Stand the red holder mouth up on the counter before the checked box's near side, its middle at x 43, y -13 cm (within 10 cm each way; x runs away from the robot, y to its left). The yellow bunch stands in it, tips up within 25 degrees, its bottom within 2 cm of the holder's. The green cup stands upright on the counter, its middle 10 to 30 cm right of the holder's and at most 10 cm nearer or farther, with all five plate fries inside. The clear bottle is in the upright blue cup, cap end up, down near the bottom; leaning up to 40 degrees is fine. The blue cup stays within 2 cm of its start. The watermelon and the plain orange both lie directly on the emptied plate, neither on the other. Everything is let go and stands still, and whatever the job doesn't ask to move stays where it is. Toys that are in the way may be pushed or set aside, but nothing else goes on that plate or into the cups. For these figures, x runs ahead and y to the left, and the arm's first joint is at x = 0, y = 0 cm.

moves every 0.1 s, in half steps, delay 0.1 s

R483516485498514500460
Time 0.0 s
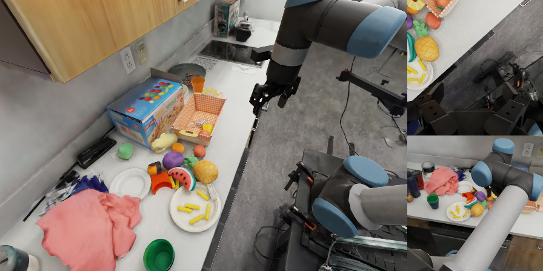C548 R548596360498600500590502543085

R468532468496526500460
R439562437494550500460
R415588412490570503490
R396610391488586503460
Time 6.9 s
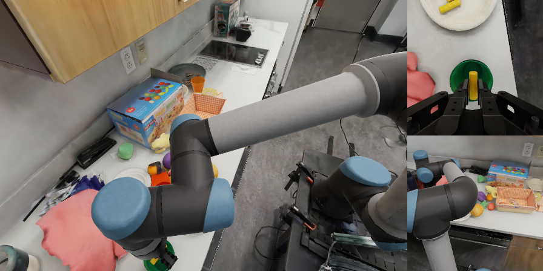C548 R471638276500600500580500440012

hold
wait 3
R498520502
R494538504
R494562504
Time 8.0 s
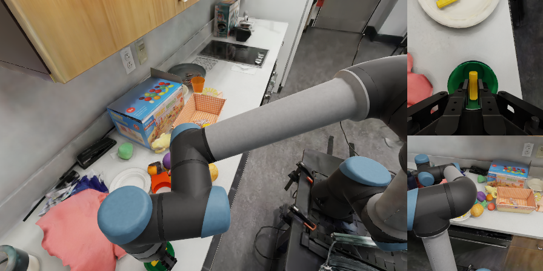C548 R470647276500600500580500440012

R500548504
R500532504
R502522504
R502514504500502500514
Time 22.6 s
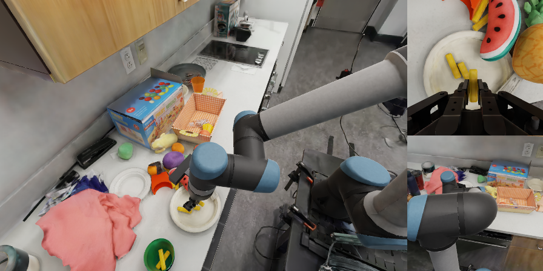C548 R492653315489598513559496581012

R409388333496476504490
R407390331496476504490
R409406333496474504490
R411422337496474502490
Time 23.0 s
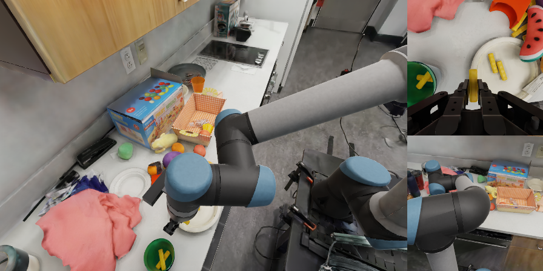C548 R480639293486598510549498587012

R429474366496480502490
R446522397498486502490
R466562432498492502490
R480588459
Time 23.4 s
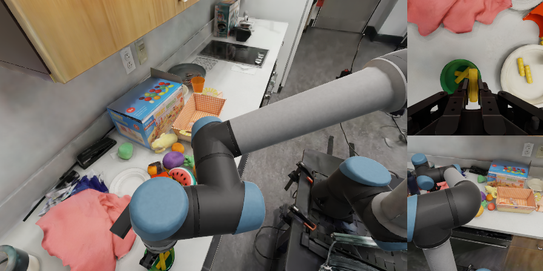C548 R472637280485599508542499591012

R489586475
R495578486
R499560490
R502546492
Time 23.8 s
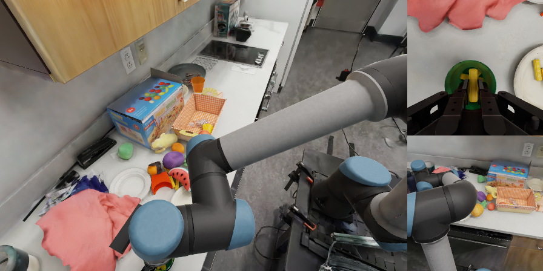C548 R470648276484598507541500591012

R502528494
R502516494
R502508494500500500514
R504504494500500500507
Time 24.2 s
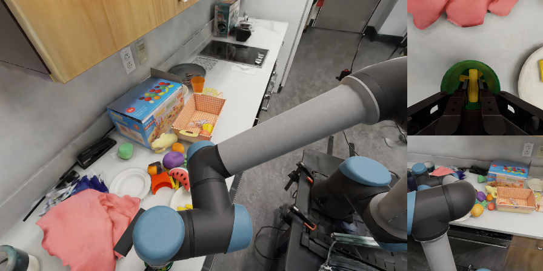C548 R470651276484598507541500591012

R504500494500500500507
R502500494500500500507
R502498496
hold
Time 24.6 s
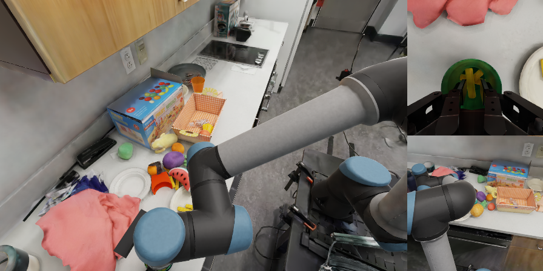C548 R470651276484598507541500591020

hold
hold
hold
R500472502
R500446502
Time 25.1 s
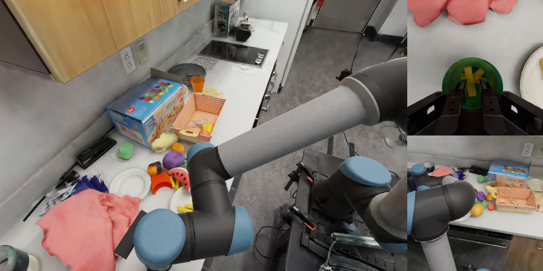C548 R470652275484598507541500591020

R511412523500496498507
R522386545498494496507
R547418586497486490507
R567460623495478486507
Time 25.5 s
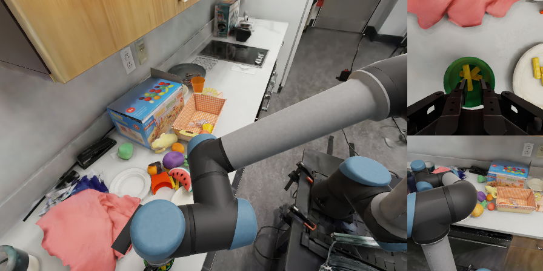C548 R472644277486599507540499592022

R582506650493474484500
R595540667493470482500
R600558673493470480500
R602568673493470480500
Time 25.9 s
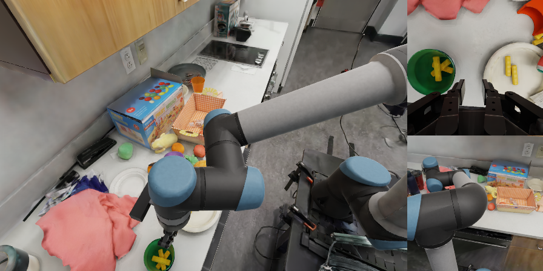C548 R482643296493600503529499596026

R584572642493474484500
R566576613495480488500
R542558572496488492500
R524538545498492496500
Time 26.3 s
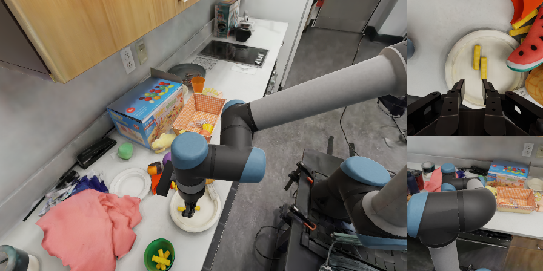C548 R492652312500600501519499598026

R511520523
R505510514
R502504508
R500502506
